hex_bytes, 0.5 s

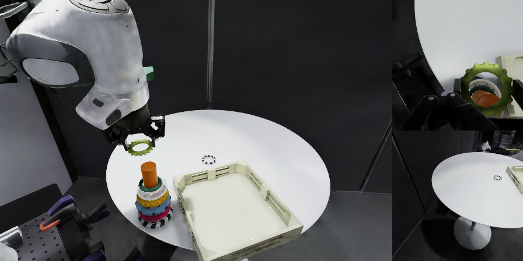R -147 297 447, -6 92 39, 98 -2 21, 65. Camera 536, 0 49 87, 100 0 0

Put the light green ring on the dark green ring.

7178848397F28177FA851
